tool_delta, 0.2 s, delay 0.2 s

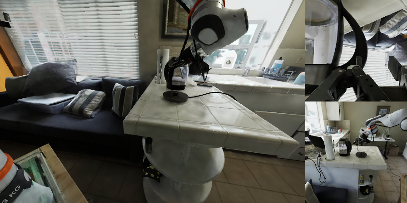R 118 57 627, -50 48 72, -83 -3 -56, 46. Camera 228, 1 43 90, 100 -3 0

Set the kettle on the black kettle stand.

R505477501497492495499
